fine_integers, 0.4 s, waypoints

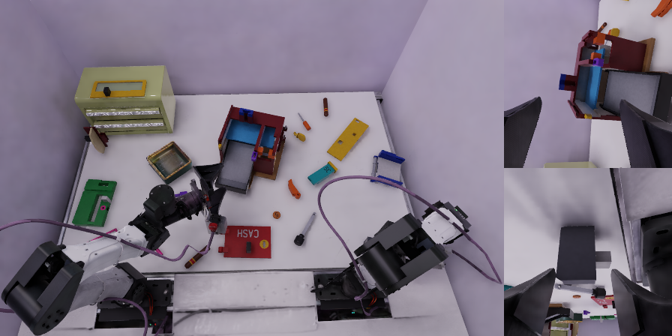R 98 -400 56, 3 17 -99, -95 30 2, 62. L 264 53 189, 46 -88 -9, -30 -6 -95, 86. Camera -156 -6 958, 51 -3 -86, -4 -100 1
9838,-39955,5619,-17752,24297,1740,6163,26390,5341,18939,-8499,20679,-20280,8632

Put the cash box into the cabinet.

10177,-40429,5206,-17796,24374,1418,6160,26393,5339,18954,-8480,20664,-20292,8678
